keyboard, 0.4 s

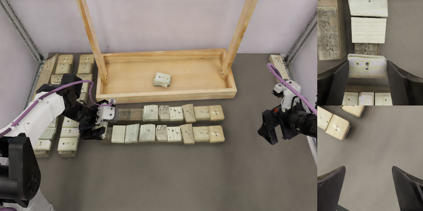R 342 677 328, -35 72 60, 87 0 50, 80. L -206 781 365, 58 81 1, 0 2 -100, 65. Camera 875, -1 86 51, 100 1 0

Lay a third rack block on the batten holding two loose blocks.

L> x41
